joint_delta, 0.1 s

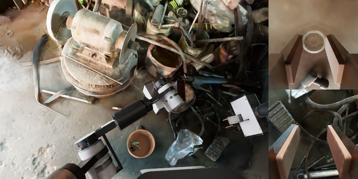R joints -70 88 71 -120 22 135 -67, 354 -233 222, -1 12 -99, 99 17 1, 28. L joints -121 -111 151 -52 -17 86 5, 496 55 37, 0 0 -100, -91 -42 0, 24. Camera 222 201 950, 37 -6 -93, -5 -100 5

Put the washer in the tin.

R500500500500500500500498 L500503500491495503505495
